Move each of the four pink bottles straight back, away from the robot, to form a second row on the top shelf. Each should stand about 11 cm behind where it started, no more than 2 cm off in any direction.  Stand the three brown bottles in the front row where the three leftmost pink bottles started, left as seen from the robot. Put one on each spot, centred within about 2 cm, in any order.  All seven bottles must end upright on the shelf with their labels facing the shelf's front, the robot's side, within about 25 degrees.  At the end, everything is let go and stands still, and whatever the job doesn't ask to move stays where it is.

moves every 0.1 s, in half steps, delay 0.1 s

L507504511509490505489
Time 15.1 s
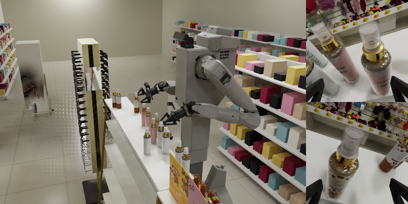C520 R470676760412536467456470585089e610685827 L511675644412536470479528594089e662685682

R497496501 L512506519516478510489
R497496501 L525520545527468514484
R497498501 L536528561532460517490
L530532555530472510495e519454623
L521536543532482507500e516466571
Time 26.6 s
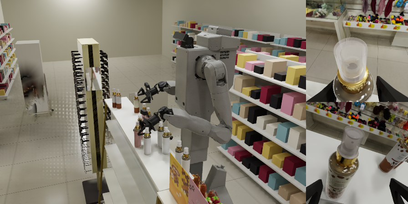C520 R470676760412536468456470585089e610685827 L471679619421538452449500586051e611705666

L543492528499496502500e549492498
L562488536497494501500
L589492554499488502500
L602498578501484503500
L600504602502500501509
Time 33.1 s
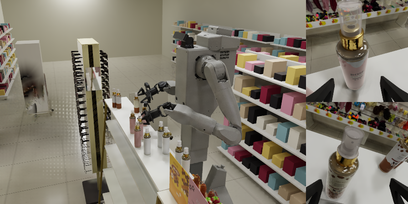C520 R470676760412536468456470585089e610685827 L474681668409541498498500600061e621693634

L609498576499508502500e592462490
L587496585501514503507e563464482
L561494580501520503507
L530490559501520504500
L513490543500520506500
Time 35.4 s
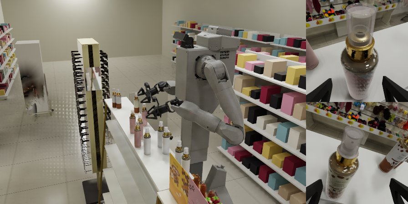C520 R470676760412536468456470585089e610685827 L484682694408539508508499600067e626694639

L477502500498500499463
L491502501498500499463e481496481
L499504502501500498477e490494480
L500504500500502500490
L501504498498500499490
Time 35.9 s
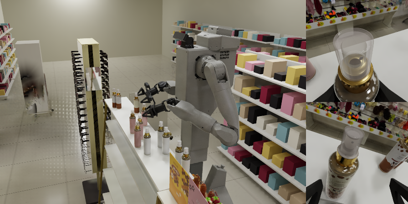C520 R470676760412536468456470585089e610685827 L480681694408539507507500600041e618696640

L500504500500500500491
hold
L502504501
hold
L494488498
L487472495
L460474488500504500490
L431476478e424500474
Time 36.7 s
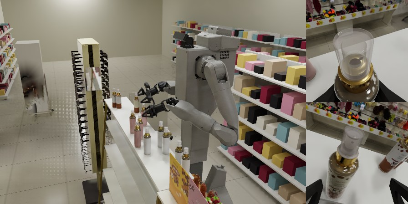C520 R470676760412536468456470585089e610685827 L478680694409541508509499600041e616696639

L404480467499504504490e404496465
L390482462499504504490
L408490466
L431496478499502504490
L465504496e469486474
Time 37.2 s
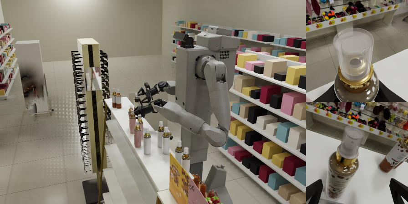C520 R470676760412536468456470585089e610685827 L457680685409541510511500599040e598696634

L485516499e488486473
L495508496
L498504495
L499504497
L499504497
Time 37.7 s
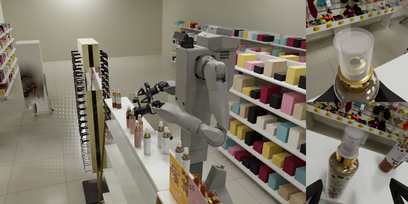C520 R470676760412536468456470585089e610685827 L454681686408538512513500599041e595694631

L501504498
hold
L499504497
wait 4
R499502502494492498494 L501502498500500500521
R499502504489484494494 L501502498500500500521
R498508512487472489486 L513498498500498500515
R498512512486458487489 L525488502
R495516520489448488491 L554486497502496501500e541488478
